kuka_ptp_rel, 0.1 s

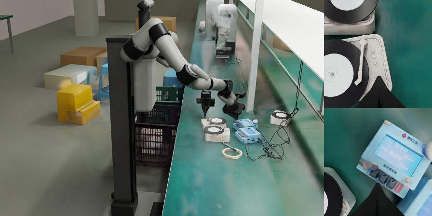R joints -42 19 -66 -82 40 40 -7, 512 53 83, 27 46 -85, 87 -50 0, 0. L joints 14 67 -18 -138 -6 23 -55, 342 99 71, 0 -59 -81, -100 1 0, 0. Torso joints 640. Base. Camera 374 -1905 840, -13 93 -34, 99 13 0

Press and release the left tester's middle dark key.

R: PTP_REL {A1 0.26, A2 -0.29, A3 0.00, A4 0.73, A5 -0.44, A6 -0.18, A7 -0.24}
